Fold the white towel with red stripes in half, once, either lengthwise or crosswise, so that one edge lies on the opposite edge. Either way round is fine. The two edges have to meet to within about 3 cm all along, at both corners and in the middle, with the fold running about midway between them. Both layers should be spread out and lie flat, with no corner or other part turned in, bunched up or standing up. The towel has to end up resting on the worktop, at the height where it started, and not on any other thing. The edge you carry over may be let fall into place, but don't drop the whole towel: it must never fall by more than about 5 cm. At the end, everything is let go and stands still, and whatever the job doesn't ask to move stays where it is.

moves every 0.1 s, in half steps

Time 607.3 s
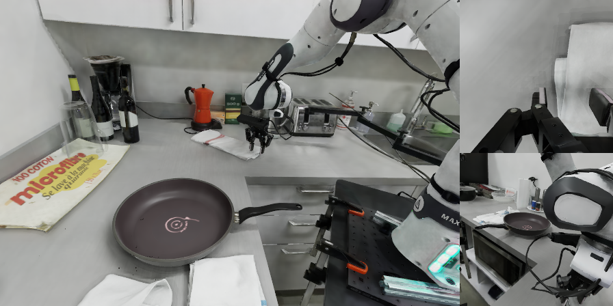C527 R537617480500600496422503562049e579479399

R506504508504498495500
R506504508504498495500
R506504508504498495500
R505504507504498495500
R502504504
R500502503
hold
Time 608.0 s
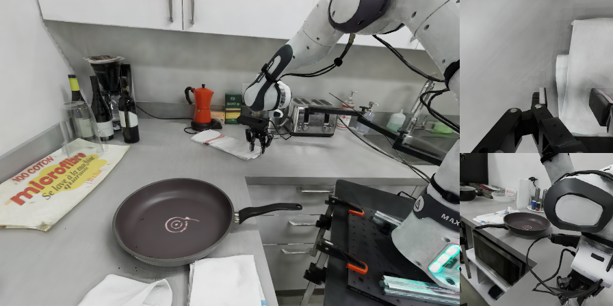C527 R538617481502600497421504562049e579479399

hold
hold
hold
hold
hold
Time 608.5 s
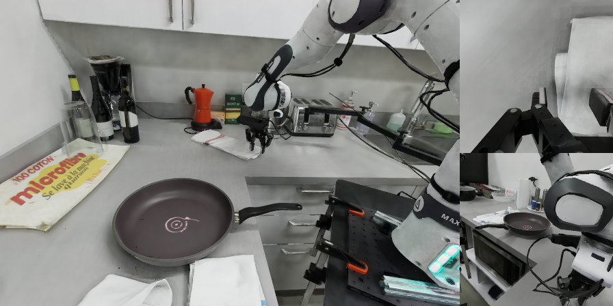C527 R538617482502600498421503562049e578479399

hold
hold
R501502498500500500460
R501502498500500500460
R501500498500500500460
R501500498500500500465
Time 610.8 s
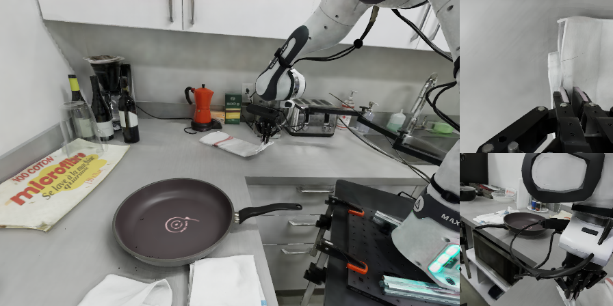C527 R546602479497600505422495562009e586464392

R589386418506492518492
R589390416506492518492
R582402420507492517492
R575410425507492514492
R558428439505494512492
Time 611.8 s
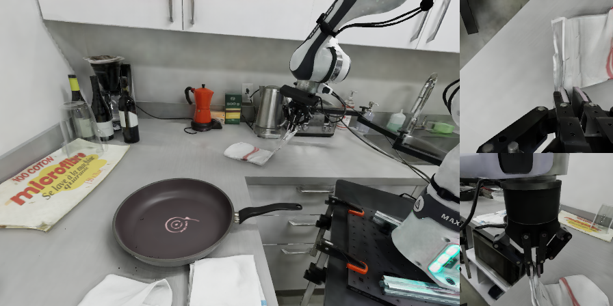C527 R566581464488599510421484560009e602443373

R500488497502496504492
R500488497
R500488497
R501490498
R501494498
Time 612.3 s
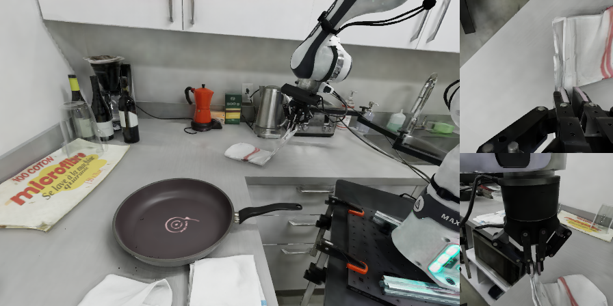C527 R566580464486598511421482558009e603442372

hold
hold
hold
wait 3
R486490507
R475476513
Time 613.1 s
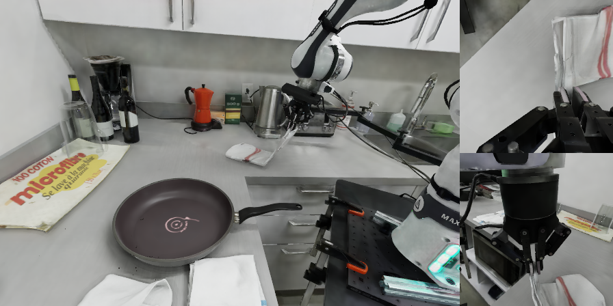C527 R565579464485598511420482558009e603442371

R450462528497498497492
R425448541495498496492
R398456557494496492492
R379472570492496488492
R370510578492494482492
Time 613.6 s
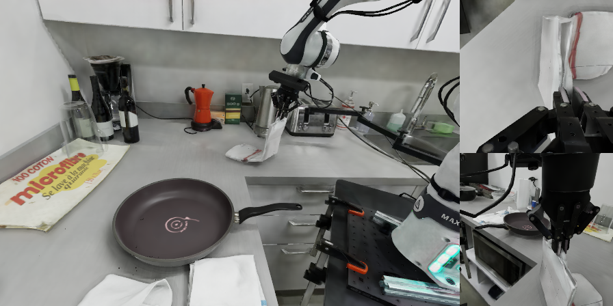C527 R551570469486599508417484554009e600444373

R369544585490494481492
R377580587490492478492
R387604588488492477492
R400624585490490475492
R407634583489490472492
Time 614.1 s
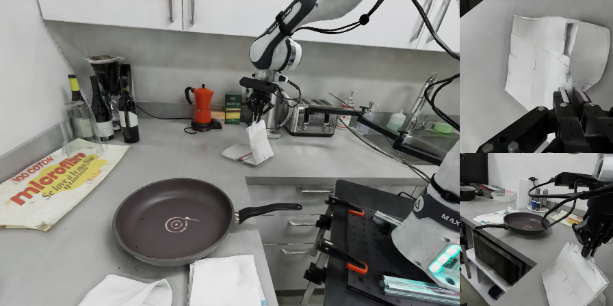C527 R530581478494600500412495547009e587459387

R419632575492490472492
R427624569494490474492
R441606562497492476492
R452590556498494477492
R465566549499496480492
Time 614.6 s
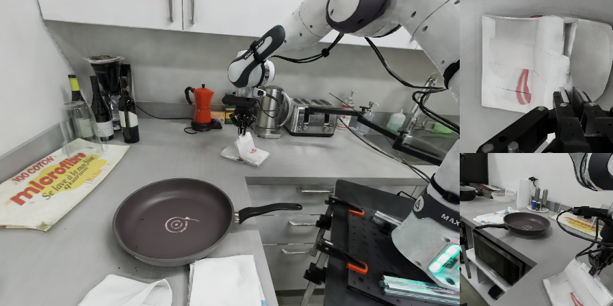C527 R518599485504600494408506540009e576481398

R475550542502498483492
R485536532503500484492
R493528526506500487492
R499522520505502488492
R503520515505502488492
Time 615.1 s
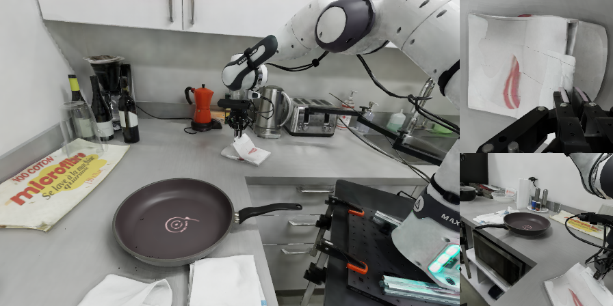C527 R515603488506600493408509538009e573491401

R504518514505502488492
R504518511505502488492
R502516510505502491492
R499512507504502493492
R500506506
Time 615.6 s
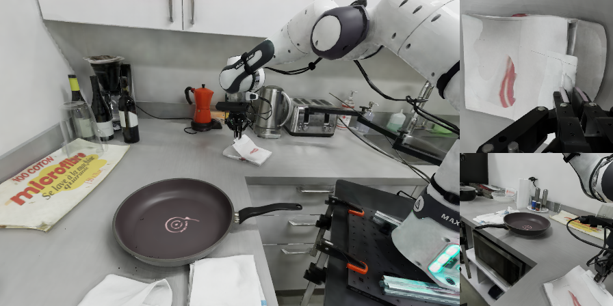C527 R515605489511599495409512539009e571494401

R502502504
R503498503
R503496503
R501496498
R500496497
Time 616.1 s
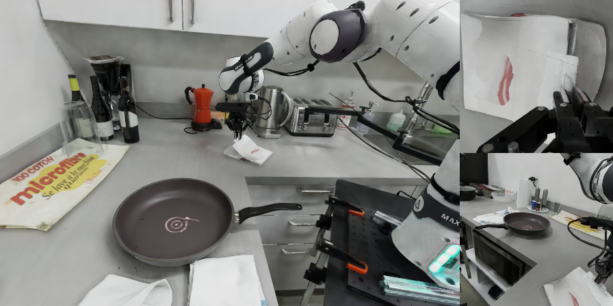C527 R516606490512599495409513539009e571495401

R500496497
R500496497
R500496497
R500496497
R500496497
R500492497500500503540
R498490499500500503540
R497474497499500504539
R495460496500500506529
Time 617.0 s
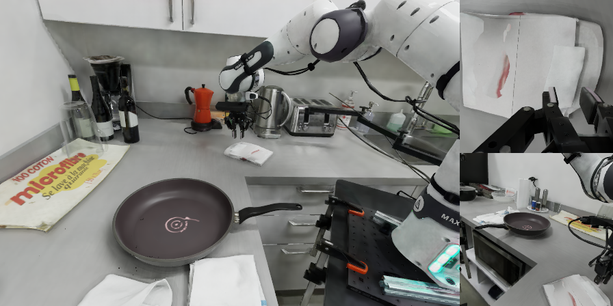C527 R516604491512599496409512540035e571494400

R504430490501500508519
R512404484502498510509
R540384469502498513500
R563372454503498515500
R578388443501496517500
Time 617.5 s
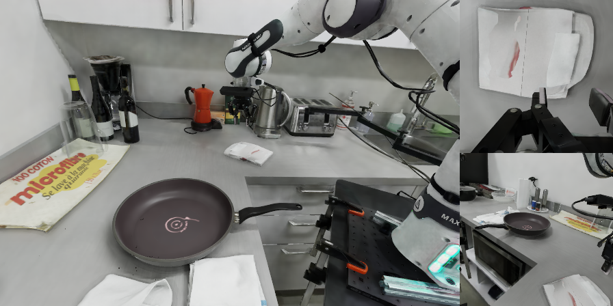C527 R519587492507600499409507541049e576480397

R583408434501496517500
R568440437501496514500
R550464442501496511500
R528486453501496508500
R512496465499496507500
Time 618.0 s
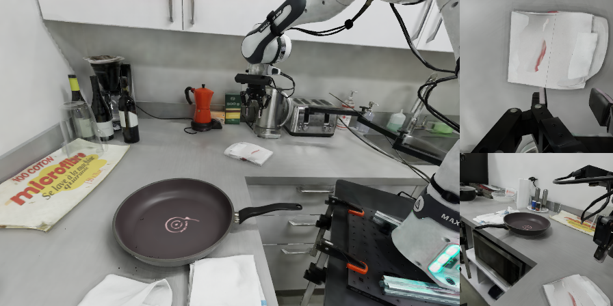C527 R530576486503600500409503541049e584464391

R502502476499496507500
R499502483499496507500
R499502489500496506500
R498500490502496507500
R499498492500496506500
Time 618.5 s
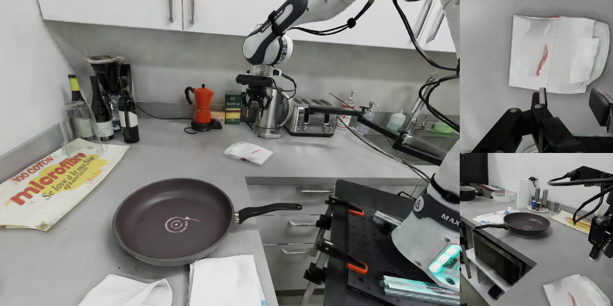C527 R530577484501600500408501540049e585462390

R501496493
R501496496
hold
hold
R499502502
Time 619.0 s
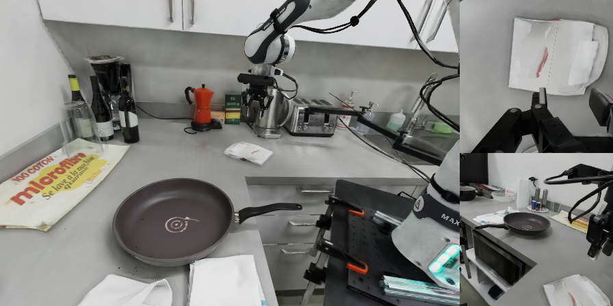C527 R530576483500600499408500539049e585461389

R497504503
R499504504
R499502504
R499502504
R499502504
R499502504
R497502503
R497502503
R497502503
R497502503
R497502503
R497502503
R497502503
R497500503
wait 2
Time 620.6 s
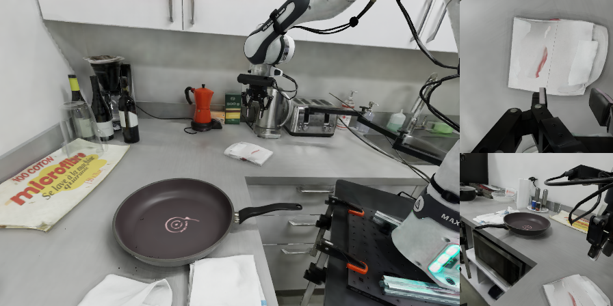C527 R530576483500600499408500539049e585461389

done
